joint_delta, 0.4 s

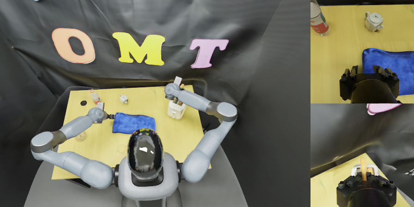R joints 41 48 -76 92 144 -1 77, 655 -275 262, 57 -34 -75, -51 -86 1, 11. L joints -38 -26 91 -101 -123 32 -28, 529 284 93, 39 -15 -91, -14 -98 10, 46. Camera -174 -22 1406, 53 -4 -85, -6 -100 0

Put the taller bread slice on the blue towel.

R534500495501523488508497 L500500500500500500500501
